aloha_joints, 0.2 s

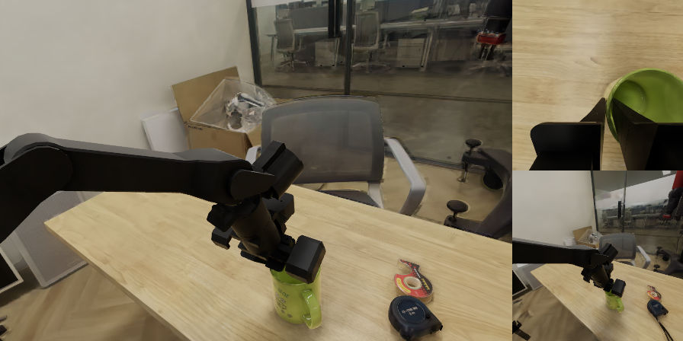R joints -13 144 115 -40 -6 -12, 553 -112 82, 37 1 -93, 0 -100 -1, 5. Camera 232 -336 479, 71 53 -47, 55 -83 -11
[-0.229, 2.515, 2.013, -0.701, -0.099, -0.208, 0.06]

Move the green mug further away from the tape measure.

[-0.217, 2.479, 2.027, -0.743, -0.094, -0.197, 0.00]
